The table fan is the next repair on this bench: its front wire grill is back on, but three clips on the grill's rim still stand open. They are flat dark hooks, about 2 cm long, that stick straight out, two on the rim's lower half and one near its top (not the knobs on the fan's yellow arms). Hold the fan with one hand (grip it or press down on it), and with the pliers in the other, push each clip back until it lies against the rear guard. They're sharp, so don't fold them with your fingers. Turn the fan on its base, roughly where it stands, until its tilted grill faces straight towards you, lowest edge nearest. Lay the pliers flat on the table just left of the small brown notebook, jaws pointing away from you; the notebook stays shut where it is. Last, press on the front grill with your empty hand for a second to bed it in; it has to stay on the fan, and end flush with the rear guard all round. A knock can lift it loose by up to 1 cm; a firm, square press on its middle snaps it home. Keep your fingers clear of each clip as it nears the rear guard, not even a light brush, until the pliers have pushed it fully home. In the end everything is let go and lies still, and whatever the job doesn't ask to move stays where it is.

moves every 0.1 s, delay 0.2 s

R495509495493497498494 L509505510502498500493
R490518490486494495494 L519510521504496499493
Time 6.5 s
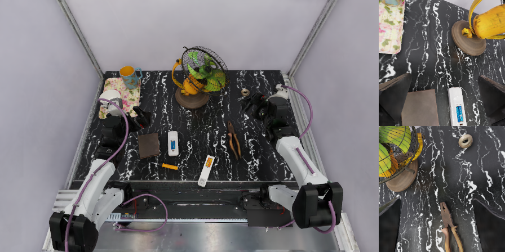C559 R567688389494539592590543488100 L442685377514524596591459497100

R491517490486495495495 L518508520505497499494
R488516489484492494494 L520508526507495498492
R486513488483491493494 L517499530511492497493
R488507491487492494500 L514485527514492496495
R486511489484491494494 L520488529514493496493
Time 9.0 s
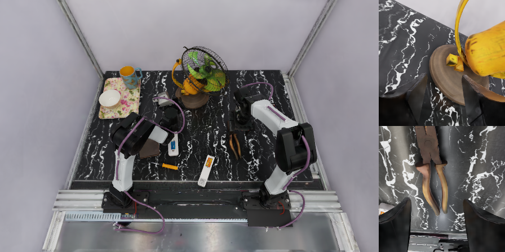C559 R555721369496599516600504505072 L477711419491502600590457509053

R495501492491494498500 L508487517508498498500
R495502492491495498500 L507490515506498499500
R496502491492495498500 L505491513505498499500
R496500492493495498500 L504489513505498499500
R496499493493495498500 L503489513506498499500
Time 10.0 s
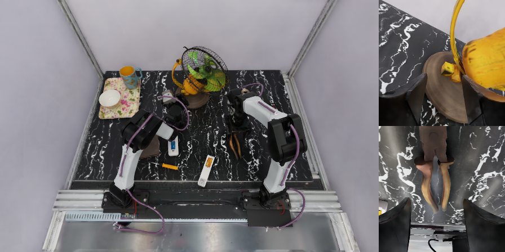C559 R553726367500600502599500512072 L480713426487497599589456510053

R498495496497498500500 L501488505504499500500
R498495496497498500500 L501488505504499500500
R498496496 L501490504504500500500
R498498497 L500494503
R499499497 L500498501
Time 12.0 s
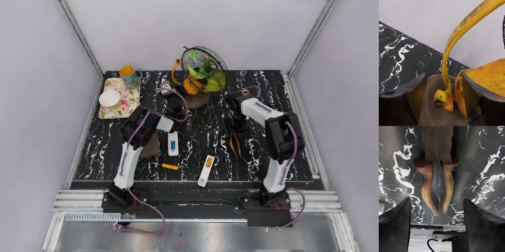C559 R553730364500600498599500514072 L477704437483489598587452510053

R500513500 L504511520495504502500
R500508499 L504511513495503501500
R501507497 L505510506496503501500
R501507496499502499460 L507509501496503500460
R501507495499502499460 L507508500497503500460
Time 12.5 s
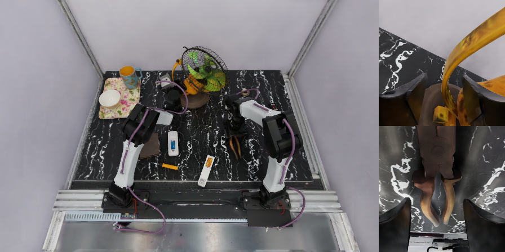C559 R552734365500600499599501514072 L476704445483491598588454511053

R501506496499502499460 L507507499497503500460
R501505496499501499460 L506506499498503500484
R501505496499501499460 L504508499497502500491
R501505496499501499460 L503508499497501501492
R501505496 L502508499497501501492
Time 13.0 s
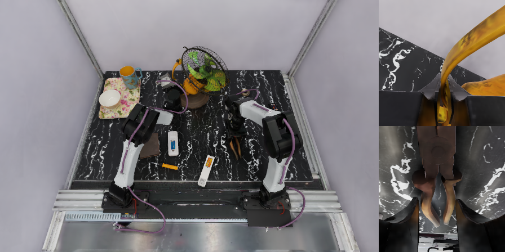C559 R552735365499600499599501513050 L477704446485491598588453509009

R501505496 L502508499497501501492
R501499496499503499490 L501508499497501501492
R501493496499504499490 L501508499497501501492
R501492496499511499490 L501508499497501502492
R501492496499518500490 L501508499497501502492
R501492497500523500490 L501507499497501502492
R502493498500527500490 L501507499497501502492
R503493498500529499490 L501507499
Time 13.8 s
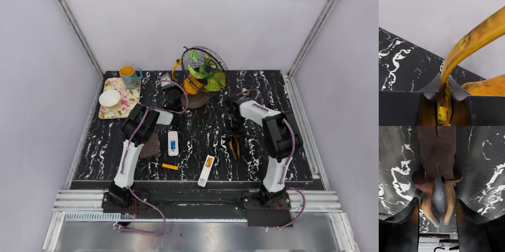C559 R551735365499600499600501505050 L477704446485491598588453509009

R504493498500531500490 L501506499
R505493498501532500490 L501506499
R506493499501533499490 L501506499
R506493500501533499490 L501505499
R505493501501532499490 L500505499
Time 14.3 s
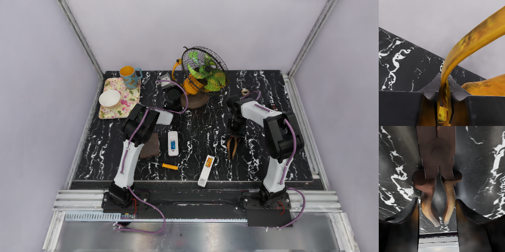C559 R550735364499600498597501474050 L477704446485491598588453509009

R506494501501532499490 L500505499
R507494501501532499490 L500506499
R507497502501527499490 L501505499
R507500502502521499490 L500505499
R507502502502514498490 L500506499
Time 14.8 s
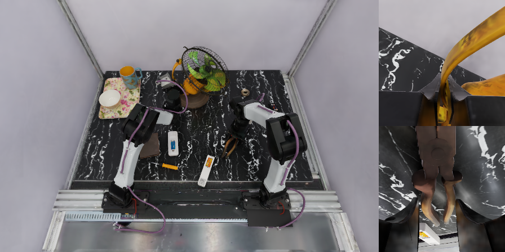C559 R550735364498600498582500443050 L477704446485491599588453509009

R507504501501509498490 L500505499
R507504501501506498490 L500505499
R507504501501505498490 L500506499
R507504501501504498523 L500505499
R508504501501504498523 L500505499
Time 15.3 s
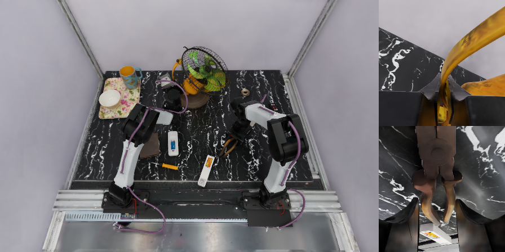C559 R549735364498600498575500434050 L477704446485491599588453509009

R508504501501504498522 L500505499
R507501503501503498500 L500505499
R506499504 L500505499
R505498503 L500505499
R503498501 L500505499
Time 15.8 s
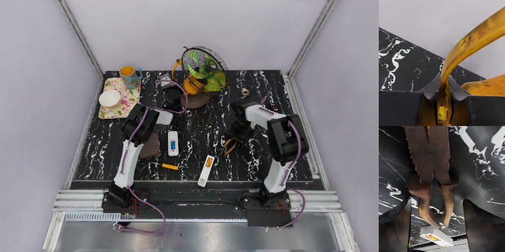C559 R550736363498600498573500431072 L477704446486491599588453509009

R502489501 L500505499
R501482500 L500505499
R500477501 L500505499
R499473502 L500505499
R499472502 L500505499
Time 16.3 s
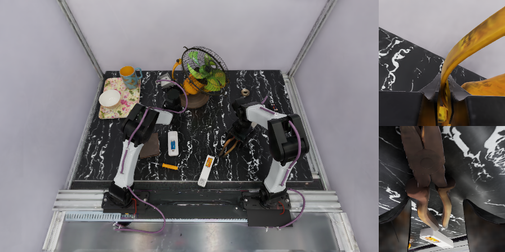C559 R551736364500600498572499431072 L477704446486492599588453509009

R499474501 L500504499
R499477500 L500504499
R499478500 L500504499
R499478500 L499504499
R499478500 L499504499
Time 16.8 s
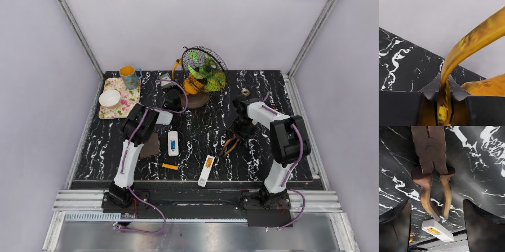C559 R551731364500600498572499431072 L477704446486492599588453509009

R499481500501477501500 L500504499
R499484500501454501500 L500504499
R499487500501434501500 L500504499
R499491499500423500500 L499504499
R499497495498416499500 L500504499
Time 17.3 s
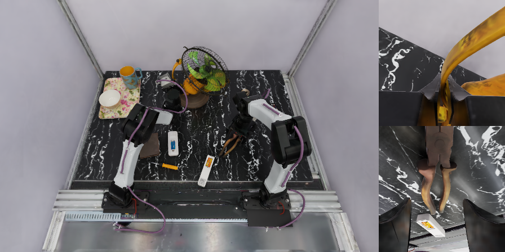C559 R552726365500600500583500444072 L477704446486492599588453509009

R499498494497413499500 L499504499
R500498496498412499500 L500504499
R500496498498412500500 L499504499
R499496500499412500500 L500504499
R498496501498412500500 L500504499
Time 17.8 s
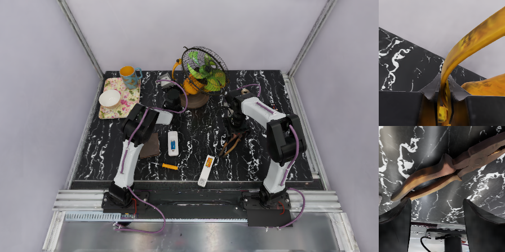C559 R553726365500600500597500523072 L477704446486492599588453508009

R498497501499412500500 L500504499
R498497499498412500500 L499504499
R498496497499412501500 L500504499
R496493501500412502500 L500504499
R494492502500411503500 L500504499
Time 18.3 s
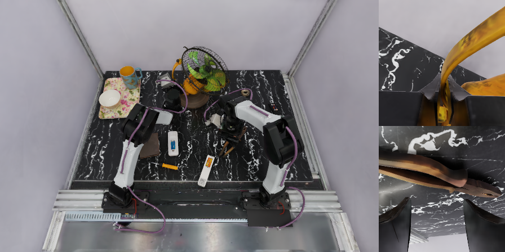C559 R554727365502600498536501593072 L477704446486492599588453508009

R492493503500411503500 L500504499
R491495503500433503500 L499504499
R490496502500456503500 L500504499
R490496502500475503500 L500504499
R491497499500485503500 L500504499
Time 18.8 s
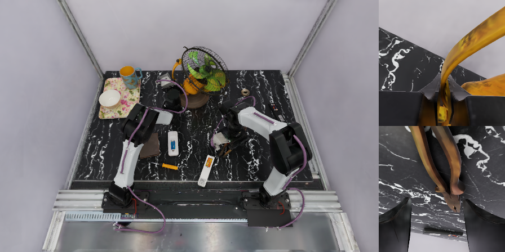C559 R555726366502600499441503581072 L477704446486492599588453508009

R492497498500491502500 L500504499
R493497497500493502500 L499504499
R493497496500495502500 L499504499
R495498496500497502500 L500504499
R496499497 L500504499
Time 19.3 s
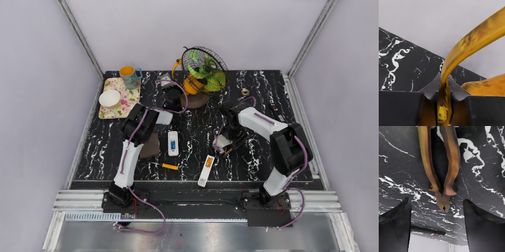C559 R554725367502600500429502571072 L477704446486492599588453508009

R498501498 L500504499
R498501498 L499504499
R499501499 L499504499
L500504499
L499504499
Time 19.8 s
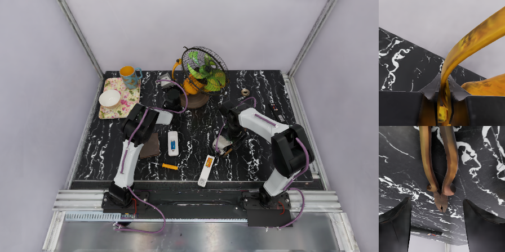C559 R553724366501600500428501569072 L477704446486492599588453508009

L500504499
L500504499
R496510498502499498500 L499504499
R491520497504497496500 L499504499
R492527497504497496500 L500504499
R495528502504499496500 L499504499
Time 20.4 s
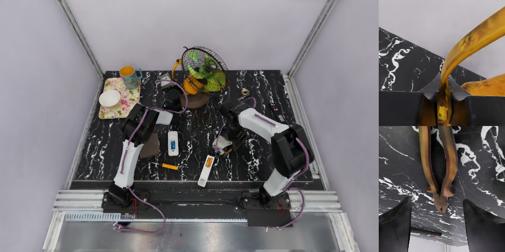C559 R552725366500600500427500569072 L477704446486492599588453508009

R501525508504502497500 L499504499
R502524509503502498500 L499504499
R503517507503502498500 L500504499
R503511506502501498500 L500504499
R503506506502501498460 L500504499
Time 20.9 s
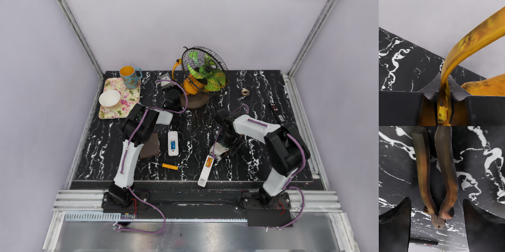C559 R549734364501600501425500566072 L477704446486492599588453508009

R504505505502501497460 L500504499
R504505504501501497460 L499504499
R505505503501501497460 L499504499
R504505502500501497460 L500504499
R504505502500501497460 L499504499
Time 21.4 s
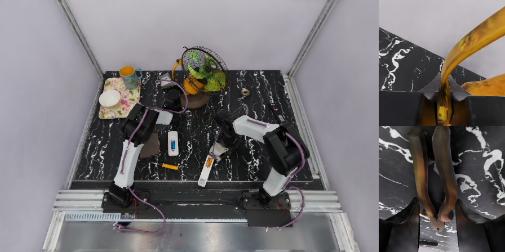C559 R549735364501600502425499566049 L477704446486492599588453508009

R504487502 L499504499
R504469502 L499504499
R503452503 L499504499
R502437505502501499490 L500504499
R497438508508502505490 L499504499
R494443507512503511490 L499504499
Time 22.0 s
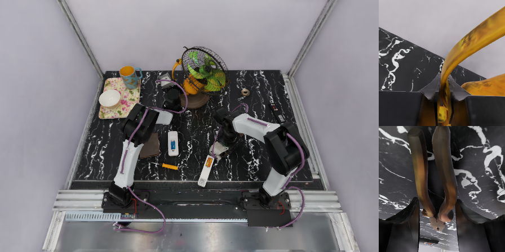C559 R549731364503600500425502566049 L477704446486492599588453508009

R492453506515504517490 L500504499
R489459508517504521490 L499504499
R487466510518504524490 L499504499
R487469514519505526490 L499504499
R484468519520505529490 L500504499
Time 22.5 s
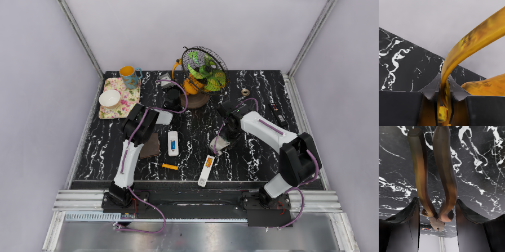C559 R547717365491599511427486567049 L477704446486492599588453508009

R482466523522504530490 L500504499
R481463526523503532490 L500504499
R480461528525502532490 L499504499
R479458530526501533490 L500504499
R479454532527499533490 L500504499
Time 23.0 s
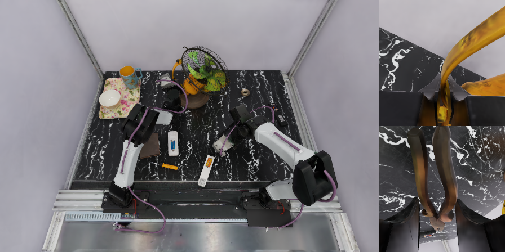C559 R546714366469591526439460568049 L477704446486492599588453508009

R478449535529497533490 L499504499
R479445538530496533490 L499504499
R480441540532494533490 L499504499
R481436541534492533490 L500504499
R481438535530492526490 L499504499
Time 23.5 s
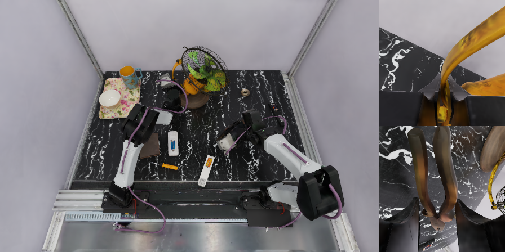C559 R545712370447574541457435563049 L477704446486492599588453508009

R483434536532490525490 L500504499
R484432538534488525490 L500504499
R484440534530489522490 L500504499
R484449528526491516490 L499504499
R479452520523491511490 L499504499
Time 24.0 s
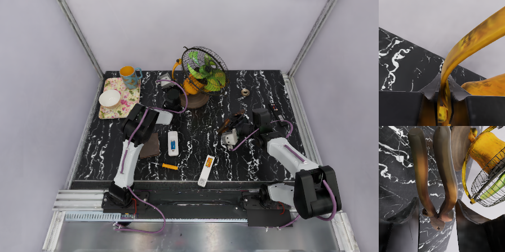C559 R544707379431551550475417549049 L477704446486492599588453508009

R479453517522491510490 L500504499
R480457516520492508490 L500504499
R480460515519492508490 L499504499
R482460512518493507490 L500504499
R485459511518494506490 L500504499
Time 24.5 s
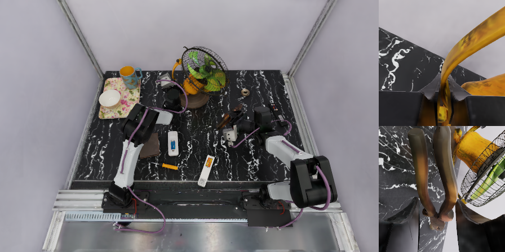C559 R542705384426542552480412543049 L477704446486492599588453508009

R487458509518494506490 L499504499
R488458508518494506490 L499504499
R489459508517494505490 L499504499
R489460508517494505490 L500504499
R490461508516495505490 L500504499
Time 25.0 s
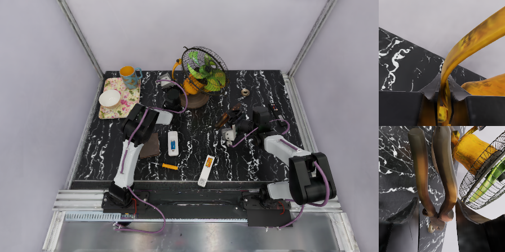C559 R541705385425541552481411542049 L477704446486492599588453508009

R492464508515496504490 L499504499
R494468507513497503490 L499504499
R497473507511499502490 L499504499
R499480506508500501490 L499504499
R500487506505501500490 L500504499
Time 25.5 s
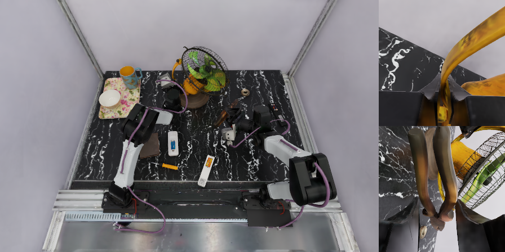C559 R538700386421533552483407534049 L477704446486492599588453508009

R501493505 L500504499
R501499503 L500504499
R502502501 L499504499
R502504500 L500504499
R502504500 L499504499
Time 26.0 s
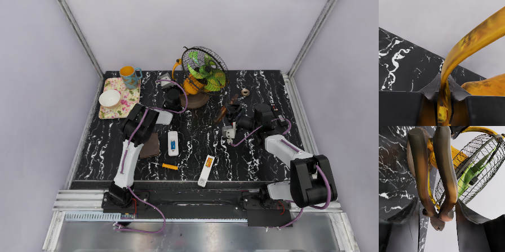C559 R537694387420529553484405527049 L477704446486492599588453508009

R502505500 L499504499
R502504500 L499504499
R502504500 L500504499
R502504500 L500504499
R501504500 L500504499
R501504499 L500504499
R501503499 L499504499
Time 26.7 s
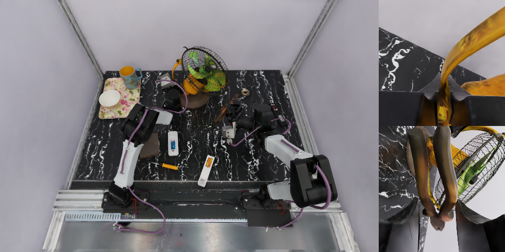C559 R538695388421529554484405527049 L477704446486492599588453508009

R500503499 L499504499
R500502499 L499504500
L499504499
L500504499
R491503506 L500504499
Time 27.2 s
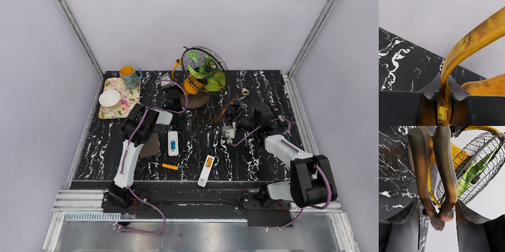C559 R538695388421530554483405528049 L477704446486492599588453508009

R482505513 L499504499
R476507517 L499504499
R475507522 L499504500
R483504519502502502490 L500504499
R488500516504503503490 L500504499
R491500513504502503490 L500504499
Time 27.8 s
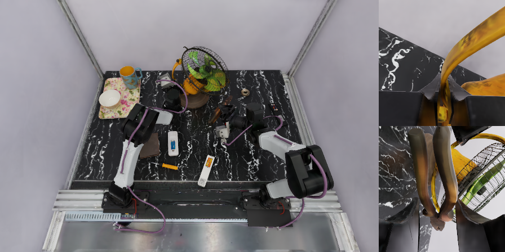C559 R531700390421534551480407531049 L477704446486492599588453508009

R491501511504502503490 L499504500
R491504509503502503490 L499504500
R490505508503501502490 L500504499
R492503506503501502490 L499504499
R493502507502501502490 L499504499
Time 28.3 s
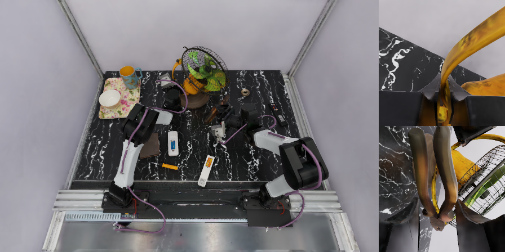C559 R528702392421533552481406530049 L477704446486492599588453508009

R493501508502501502490 L499504499
R493501508501501502490 L500504499
R492499509501501503490 L500504499
R492495511502501503490 L499504500
R491491513503501503490 L499504500
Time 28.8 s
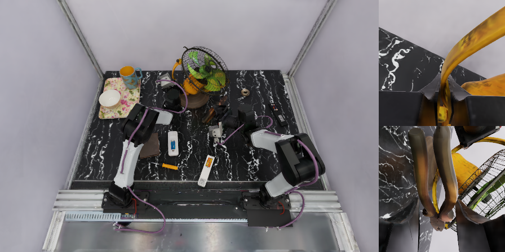C559 R525705393421533552480406529049 L477704446486492599588453508009

R493490512503501503490 L499504499
R495490510503501503490 L500504499
R497492508503501503490 L500504499
R497494507502501502490 L499504500
R497494507502501502490 L499504500
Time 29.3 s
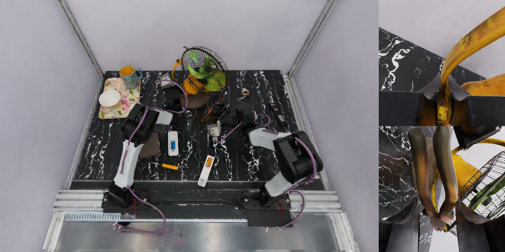C559 R523704394421533552481406529049 L477704446486492599588453508009

R498494506502501502490 L499504499
R498493504503501502490 L499504499
R498493503503500502490 L500504500
R498493502503500501490 L500504499
R499494502503499500490 L499504499
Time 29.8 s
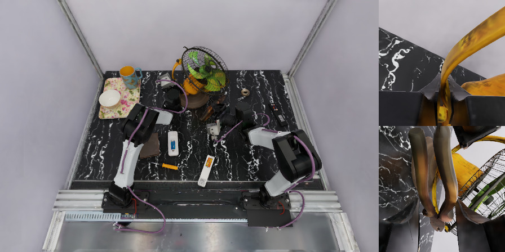C559 R523705395421532553483406531049 L477704446486492599588453508009

R499494501503499500490 L499504500
R499494501503499500490 L499504500
R499494501503499500490 L499504499
R499495501503499500490 L500504499
R499495501503499500490 L500504499
R499495501 L500504500
R499495501 L499504500
R499495501 L500504499
R499496501 L499504500
R499497500 L500504500
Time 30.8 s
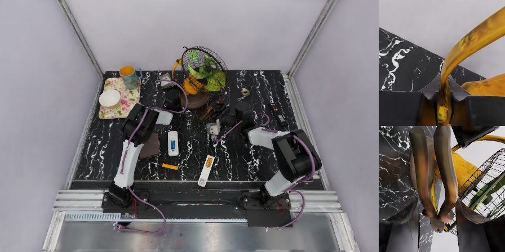C559 R523704396421531553483406530049 L477704446486492599588453508009

R499498500 L499504500
L499504500
L500504499
L499504500
L499504500
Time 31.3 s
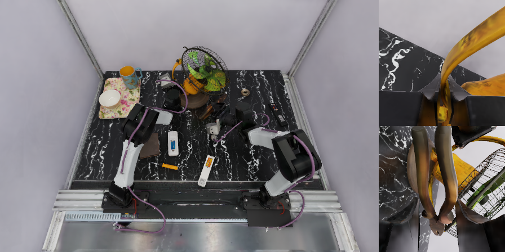C559 R523703396421530554483405528049 L477704446486492599588453508009

L499504500
L499504499
R505504494 L499504499
R509508489 L499504500
R516510483 L499504500
R522512477 L499504499
R530511471496501502490 L500504499
R538512470491504502490 L500504500
R540513473483507507490 L499504500
R538514476476509511490 L499504500
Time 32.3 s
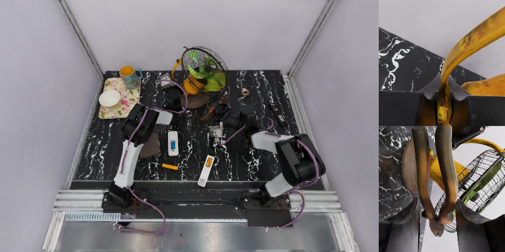C559 R526699392419524554485403521049 L477704446486492599588453508009

R534520478469509514490 L500504501499501501492
R532529478462510516490 L500504503499504501492
R529536479458510516490 L500504506499507501492
R527539481456510517490 L501504508499510501492
R525538485456510518490 L502503511499514500492
